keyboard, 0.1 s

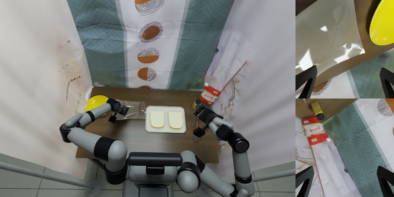R 305 757 396, 0 64 77, -84 -42 35, 89. L -201 1074 587, -19 85 49, -87 -38 32, 89. Camera 1186, 1 85 53, 100 -1 0

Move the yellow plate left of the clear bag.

L> a6 f4 s7 e2 j2
